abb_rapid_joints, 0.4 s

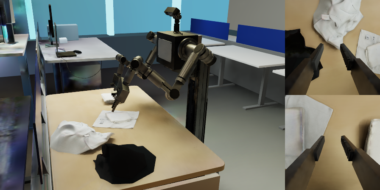R joints 123 -92 -96 -96 0 113 9, 493 -251 112, 27 1 -96, -4 -100 -2, 33. L joints -130 -79 115 -98 -31 102 -21, 652 299 249, 37 -25 -89, -25 -95 16, 33. Torso joints 648. Base. Head 0 50. Camera 1032 1714 862, -35 -87 -34, -93 37 0
T_ROB_R: MoveAbsJ [122.7,-92.2,-96.0,-96.2,0.1,113.1,8.9], vmax, fine, tool0;
T_ROB_R: g_MoveTo 32.7;
T_ROB_L: MoveAbsJ [-130.4,-79.5,115.5,-97.5,-30.6,101.7,-21.5], vmax, fine, tool0;
T_ROB_L: g_MoveTo 33.1;
Set_torso [647.6];
Set_base [0.0,0.0,0.0];
Set_head [0.0,49.9];

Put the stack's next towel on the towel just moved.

T_ROB_R: MoveAbsJ [119.5,-82.7,-90.5,-101.7,3.8,116.1,2.8], vmax, fine, tool0;
T_ROB_R: g_MoveTo 33.3;
T_ROB_L: g_MoveTo 33.0;
